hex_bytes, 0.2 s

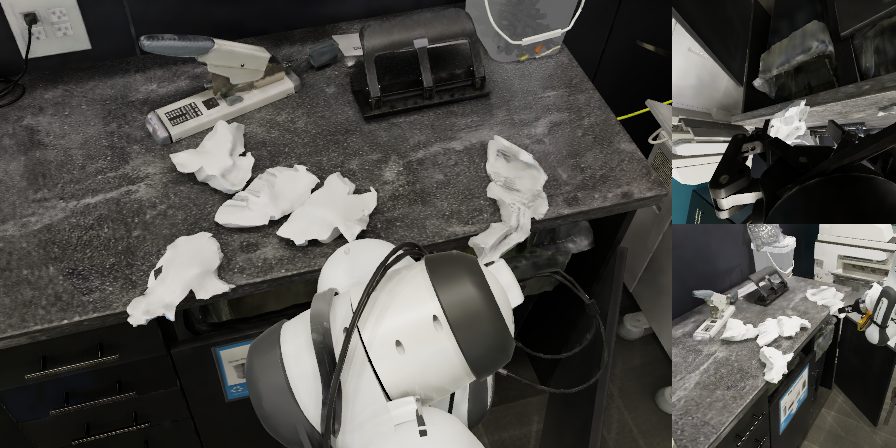R 228 979 686, 35 57 74, -90 0 43, 88. Camera 1036, 0 79 62, 100 0 0

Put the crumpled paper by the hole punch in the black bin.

80A7FF80180080080000D
